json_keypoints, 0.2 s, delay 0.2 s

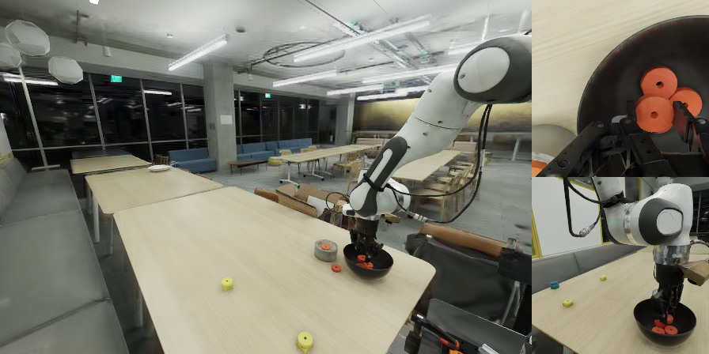R 429 -210 45, 0 0 -100, -93 36 0, 35. Camera 168 558 547, 70 -68 -24, -70 -72 -1
{"arm": {"points": [429.2, -209.8, 165.2, 454.7, -219.9, 45.2, 403.0, -199.9, 45.3]}}

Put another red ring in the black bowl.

{"arm": {"points": [429.1, -209.4, 174.3, 459.8, -221.8, 54.2, 397.4, -197.7, 54.5]}}
